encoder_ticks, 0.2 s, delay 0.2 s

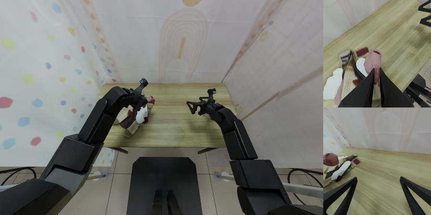R joints 0 13 1 -89 -28 27 31, 552 -167 133, 75 51 -42, 46 -86 -23, 99. L joints 12 -20 -20 101 32 -20 -71, 521 113 169, 39 -44 -81, -70 -71 5, 11. Torso joints 20. Base. Camera 220 23 629, 50 0 -87, 1 -100 0
2045,2199,2059,1038,1731,2354,2400,99,2187,1822,1823,3196,2415,1822,1238,11,20,0,0,2048

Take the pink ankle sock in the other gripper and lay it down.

2047,2221,2097,1088,1628,2499,2361,94,2236,1770,1762,3165,2495,1693,1278,0,20,0,0,2048
